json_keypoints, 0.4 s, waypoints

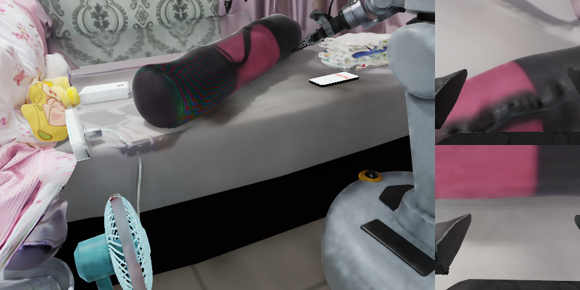R 476 54 85, 67 50 -55, 57 -82 -5, 98. L 644 193 223, 58 -7 -81, 29 -91 29, 98. Camera -463 773 353, 81 -35 -48, -42 -91 -6
{"right": {"points": [395.4, -6.2, 151.3, 441.6, 102.2, 88.0, 509.7, 5.5, 82.7]}, "left": {"points": [574.5, 201.6, 320.5, 661.2, 138.8, 240.2, 626.8, 246.8, 205.9]}}

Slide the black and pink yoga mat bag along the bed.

{"right": {"points": [397.3, -4.1, 136.7, 443.5, 103.9, 72.7, 511.5, 7.2, 68.0]}, "left": {"points": [588.3, 196.3, 315.8, 675.0, 134.1, 234.9, 639.7, 241.9, 200.9]}}
